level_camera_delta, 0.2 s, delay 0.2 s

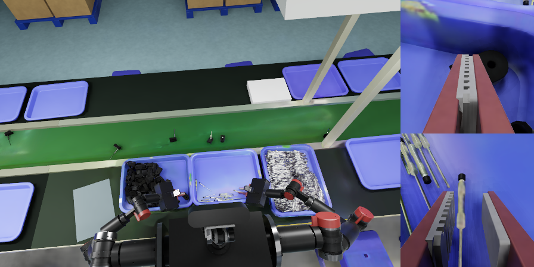R 194 1327 434, -66 69 30, 37 -4 93, 17. L -134 1307 410, 63 71 32, 34 11 -93, 0. Camera 1347, -2 85 52, 100 3 0

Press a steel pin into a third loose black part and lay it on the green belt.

R498511501500500500499 L500500500500500500500
